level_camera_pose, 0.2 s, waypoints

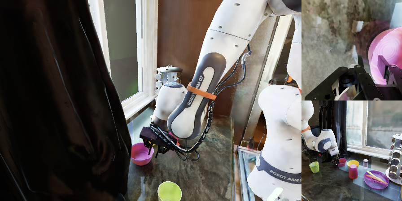R 13 483 520, -20 98 7, -93 -21 31, 30. Camera 534, 0 39 92, 100 0 0
R503621380480598507407479531030

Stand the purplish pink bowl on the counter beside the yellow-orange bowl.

R503620380480598507407479531030
